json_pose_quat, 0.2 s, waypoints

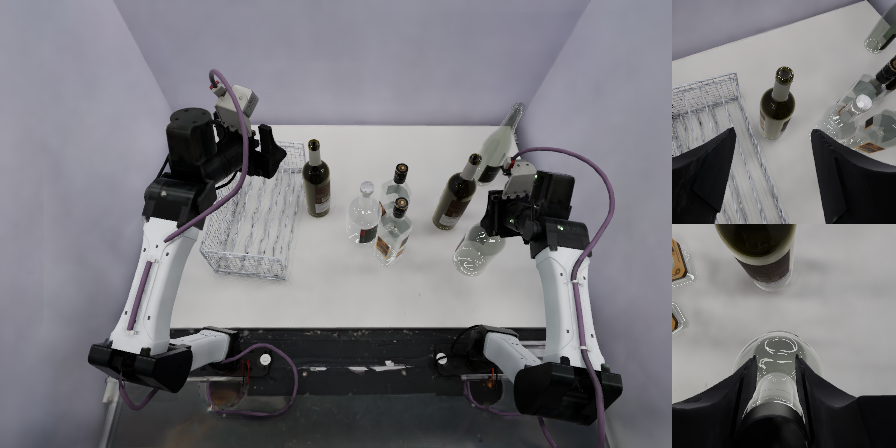R 273 -320 217, 70 12 -70, 14 -99 -2, 31. L 342 177 395, 82 -49 -29, -48 -87 11, 65. Camera -158 46 961, 49 -1 -87, -1 -100 0
{"right": {"position": [0.273, -0.320, 0.217], "rotation": [0.037, -0.920, -0.062, -0.385], "gripper": 0.031}, "left": {"position": [0.342, 0.177, 0.395], "rotation": [0.192, 0.786, -0.169, 0.562], "gripper": 0.065}}

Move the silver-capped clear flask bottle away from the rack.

{"right": {"position": [0.288, -0.353, 0.259], "rotation": [0.045, -0.896, -0.106, -0.429], "gripper": 0.000}, "left": {"position": [0.335, 0.140, 0.381], "rotation": [0.227, 0.773, -0.258, 0.534], "gripper": 0.064}}
